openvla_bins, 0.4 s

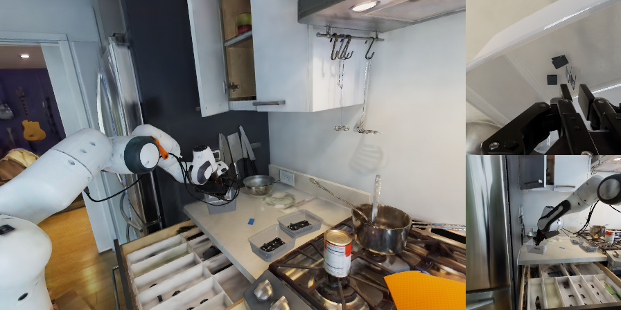R -63 230 1235, 25 76 60, -94 4 33, 16. Camera 580, -9 -96 -25

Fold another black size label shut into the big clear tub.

95 118 58 107 109 127 45
